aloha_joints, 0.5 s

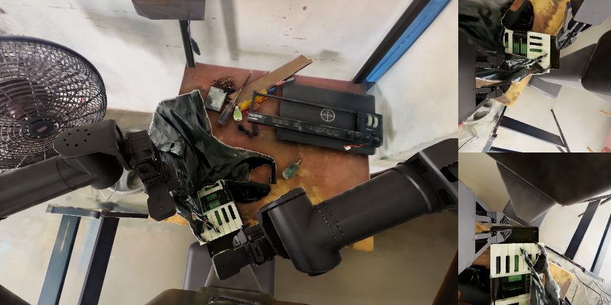R joints 74 -155 -67 -146 -83 53 -1, 146 -6 30, -16 27 -95, 88 48 -2, 7. L joints -88 72 -98 -128 7 -8 -83, 256 193 70, -31 -15 -94, -46 89 1, 25. Camera 212 34 717, 31 3 -95, 10 -100 0
[-1.527, 1.248, -1.715, -2.226, 0.131, -0.146, -1.442, 0.26, 1.291, -2.698, -1.169, -2.548, -1.447, 0.931, -0.014, 0.08]

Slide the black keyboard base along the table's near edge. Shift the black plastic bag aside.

[-1.534, 1.244, -1.698, -2.256, 0.168, 0.049, -1.387, 0.00, 1.091, -2.362, -0.813, -2.750, -0.780, 0.754, 0.462, 0.00]
